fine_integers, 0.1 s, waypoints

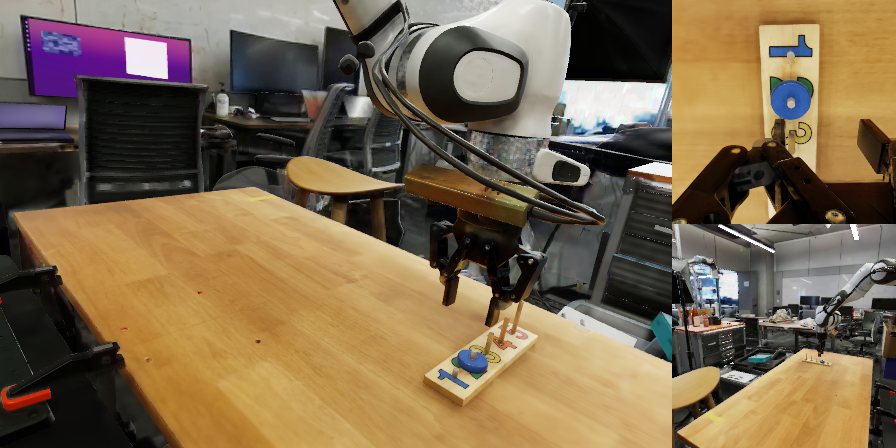R 587 -299 81, -2 -1 -100, -2 100 -1, 52. Camera 110 -528 337, 67 68 -31, 73 -67 10
58671,-29874,8057,295,-31243,179,5248

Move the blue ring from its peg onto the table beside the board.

59395,-30268,7657,266,-31437,123,5293
